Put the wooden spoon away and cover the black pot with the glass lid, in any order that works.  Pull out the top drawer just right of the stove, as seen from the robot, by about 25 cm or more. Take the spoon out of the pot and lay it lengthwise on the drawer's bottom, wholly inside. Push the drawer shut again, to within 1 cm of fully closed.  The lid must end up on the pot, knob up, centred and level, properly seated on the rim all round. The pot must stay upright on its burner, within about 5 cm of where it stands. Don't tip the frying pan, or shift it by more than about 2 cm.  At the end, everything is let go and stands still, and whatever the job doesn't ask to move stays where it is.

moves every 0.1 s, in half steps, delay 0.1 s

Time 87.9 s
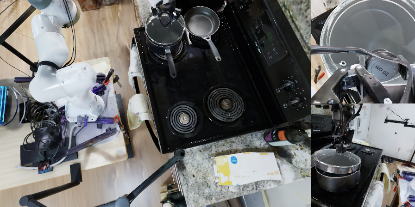C573 R516684414500599510598502479054e401644401

R497508484487496502490
R499508489489494501490
R500506494492496499490
R500506494494496500490
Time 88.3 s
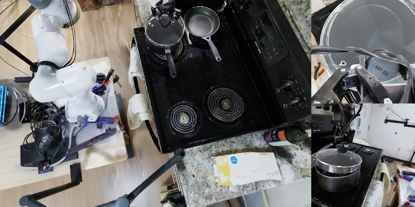C573 R516684412500600507598502479054e401644401

R501506492494496500490
R501506492494496500490
R502506494
R502504494
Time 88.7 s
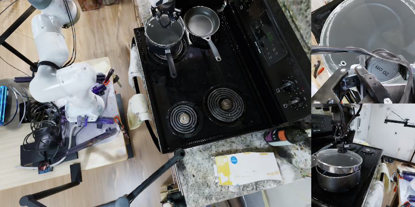C573 R515684412499600505598502479054e401644401

R501502496
hold
hold
hold
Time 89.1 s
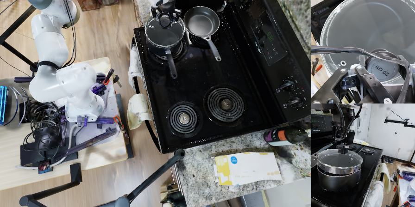C573 R516685411500600503598501480054e400644401

hold
R499500502502500501490
R499504504497500501490
R497508503495500502490
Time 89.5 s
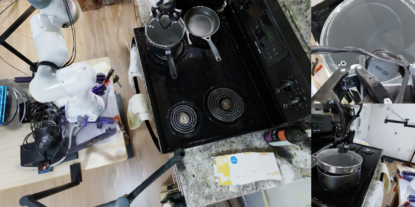C573 R516685411500600503598501481054e400643401

R497510503493500502490
R499510504490500503490
R501510504489502502490
R501512504489502502490
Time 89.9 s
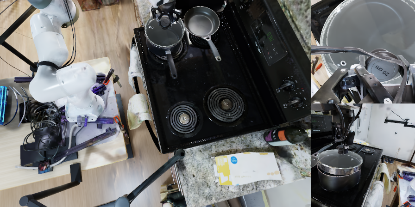C573 R516686411499600501598501482054e400643401

R502512505489504502490
R502514505489504502490e511506504
R504516506489506502490e513506505
R504516508489506502490
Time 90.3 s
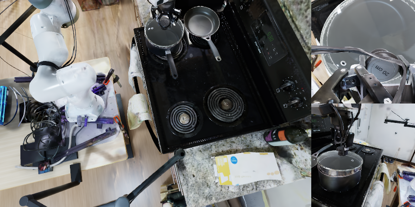C573 R515687412498600497599501483054e400643401

R504516508489508502490
R506516508490510503490
R506518506493514502490
R507520504495516502490
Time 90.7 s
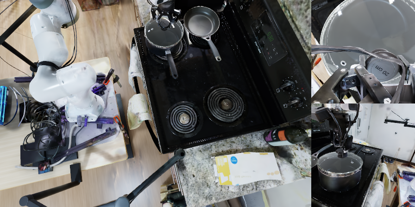C573 R515690413498600494599501483054e401644401

R507522504496518501490
R507520504497522501490
R507518504497524501490e513508505
R507516504497524501490e514506503
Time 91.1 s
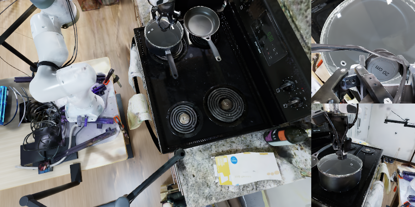C573 R515692413497600493597501478054e401644402

R507514504497524501490
R507514504497518501490
R505512504499514502490
R505512504499512504490
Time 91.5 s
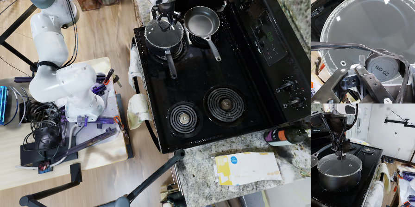C573 R515692413497600493596500472054e401644402

R505512504499512504490
R505512504499510504490
R503512503499508504490
R501512503
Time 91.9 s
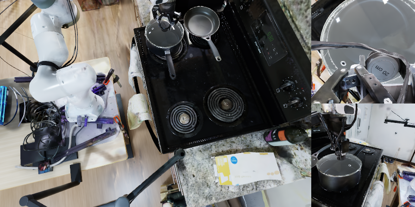C573 R516692413497600493595500469054e402644402

R499512502
R497512501
R496512501
R494512500
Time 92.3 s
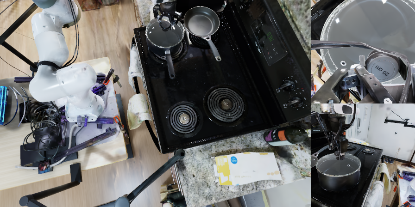C573 R517692414497600492594501466054e403644402

R494512500
R494512500
R494512500499498502527
R494512500499498502527
R494512500499498502527
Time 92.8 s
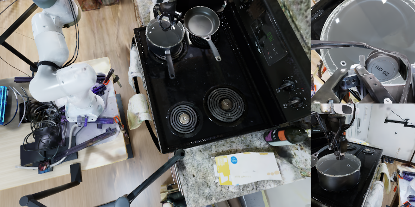C573 R517692414496600492594501466057e403644402

R494508498499498502519
R499498497500500500510
R499494497
R501494496
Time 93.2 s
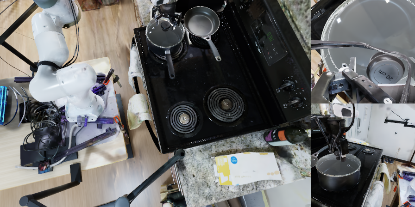C573 R516695414495600492594502467080e403644402

R499494496
R499494496
R499496496
hold
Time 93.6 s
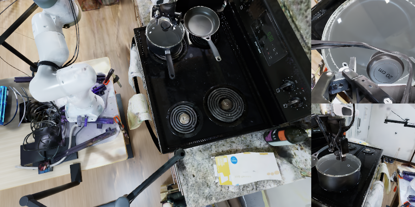C573 R516694414495600493594502466080e403644402

hold
R501504496
R501470498
R501436498
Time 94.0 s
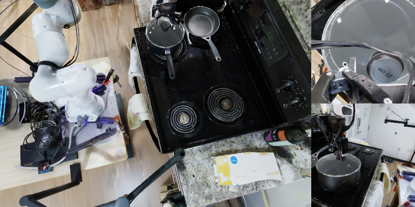C573 R516693414495600492594502466080e403644402

R492402497
R485382495
R470370490
R457362490
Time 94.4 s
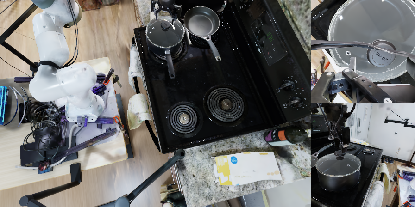C573 R515681413498600492594499466080e403643401

R466398495502498505500
R475436500504496506500e499450483
R485472501502498507500e500464487
R491490501500498506500
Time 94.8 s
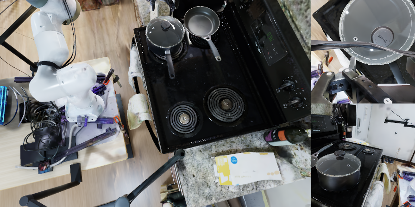C573 R511667412498600492594499466080e403638400

R494496500498498506500
R496496501
R497496503
R497496503
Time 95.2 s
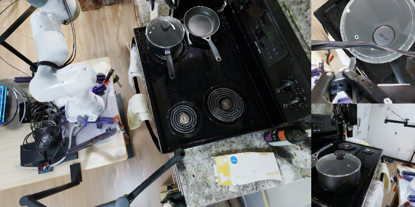C573 R510667412497600491594500466080e403637400

R499496504
R499496504
hold
hold
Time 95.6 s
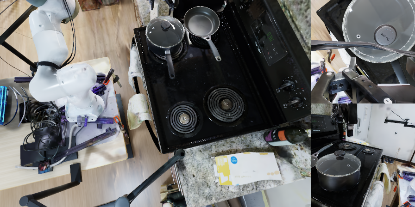C573 R510666412495600492594502467080e403635399

hold
R502504501
hold
hold
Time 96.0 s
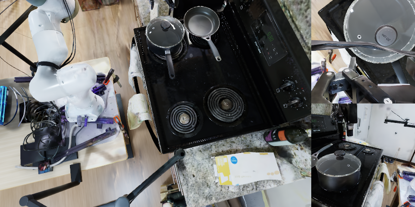C573 R510666412494600492595503467080e403634398

hold
hold
hold
hold
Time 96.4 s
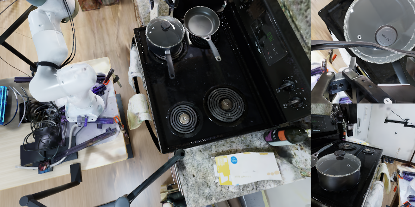C573 R510666412494600492594503467080e403634398

hold
hold
R503502497
hold
hold
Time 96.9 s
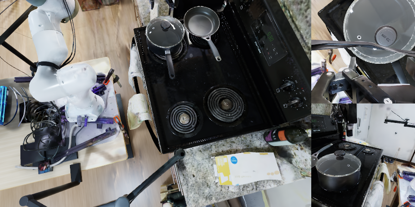C573 R510666412495600492594502467080e403634399

hold
hold
hold
